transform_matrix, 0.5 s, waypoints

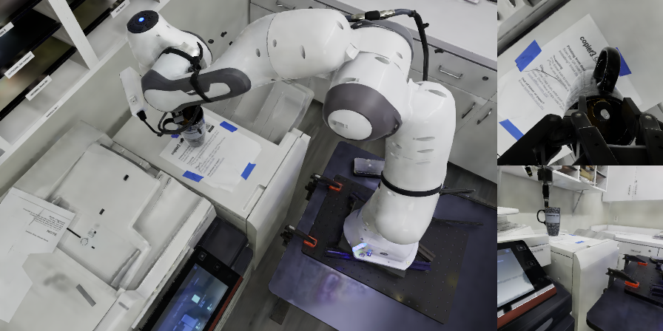R 644 -3 171, -1 0 -100, 75 -66 0, 41. Camera 199 413 1020, 19 -38 -90, -89 -45 0
matrix: 0.662 0.750 -0.009 0.644 0.750 -0.662 -0.004 -0.003 -0.009 -0.004 -1.000 0.171; gripper: 0.041

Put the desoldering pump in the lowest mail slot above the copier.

matrix: 0.662 0.750 -0.001 0.641 0.750 -0.662 0.000 -0.002 0.000 -0.001 -1.000 0.173; gripper: 0.042
